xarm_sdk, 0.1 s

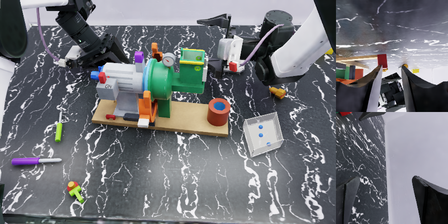R 494 -49 106, 14 99 1, 34 -6 94, 90. L 474 168 36, -1 -47 -88, 100 -6 2, 33. Camera -104 -8 483, 67 5 -74, 6 -100 -2
right.set_servo_cartesian([494.5, -49.4, 106.2, 89.4, -20.1, 172.1])
right.set_gripper_position(847)
left.set_servo_cartesian([473.7, 168.4, 35.9, 178.7, 28.0, 86.0])
left.set_gripper_position(307)

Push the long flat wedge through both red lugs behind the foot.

left.set_servo_cartesian([462.2, 170.5, 26.9, 181.2, 26.5, 86.7])
left.set_gripper_position(318)
